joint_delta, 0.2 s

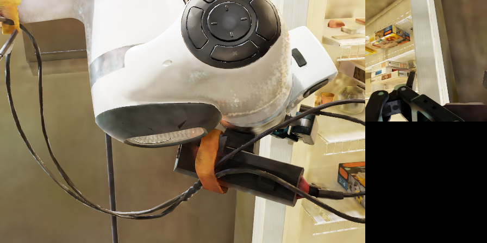R joints 20 -44 -32 -134 28 121 -64, 454 -13 1265, 48 63 -61, -74 66 10, 85. Camera 142 -518 1540, 33 85 -41, 93 -36 0

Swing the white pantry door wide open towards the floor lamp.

R601512398540560516362500
